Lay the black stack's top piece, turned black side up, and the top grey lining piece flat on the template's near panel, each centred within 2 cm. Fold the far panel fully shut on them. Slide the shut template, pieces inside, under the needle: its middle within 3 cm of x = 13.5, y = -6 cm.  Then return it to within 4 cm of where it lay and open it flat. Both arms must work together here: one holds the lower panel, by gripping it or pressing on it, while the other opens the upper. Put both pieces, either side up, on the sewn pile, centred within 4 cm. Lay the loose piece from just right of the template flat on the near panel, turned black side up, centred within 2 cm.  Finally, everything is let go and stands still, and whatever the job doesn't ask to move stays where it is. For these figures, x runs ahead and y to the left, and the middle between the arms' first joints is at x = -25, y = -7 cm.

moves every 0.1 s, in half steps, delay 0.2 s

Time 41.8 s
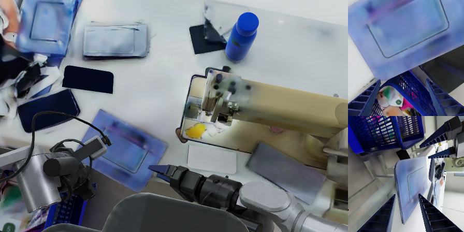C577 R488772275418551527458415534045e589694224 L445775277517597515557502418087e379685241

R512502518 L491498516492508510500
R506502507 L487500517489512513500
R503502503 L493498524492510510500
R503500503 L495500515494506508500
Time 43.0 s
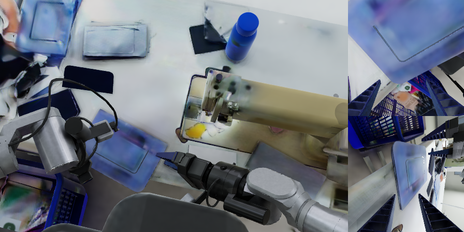C577 R492772282419551528458416534045e589693227 L441777285503600502549500413087e387689255

L504498501
L504498501
L506498501
L506498501
L504500501
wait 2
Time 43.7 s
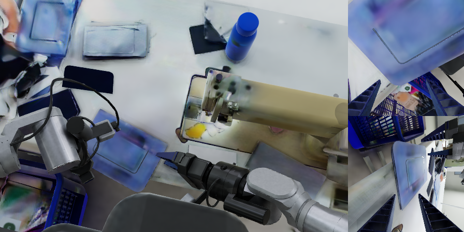C577 R492772282419551528458416534045e589693227 L442777285503600502548500412087e387689255

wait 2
R500502500
R500506500
R498506498
R496506499
R500500500
R500500500
hold
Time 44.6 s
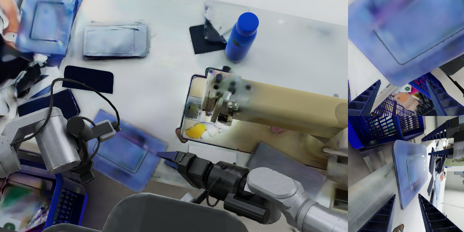C577 R492773282419551528459416534044e589693227 L442777285503600502548500412087e387689255

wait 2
R498502500496514499475
R500504502491528498475
R497502497490530500486 L502500500
R498502500492530500500
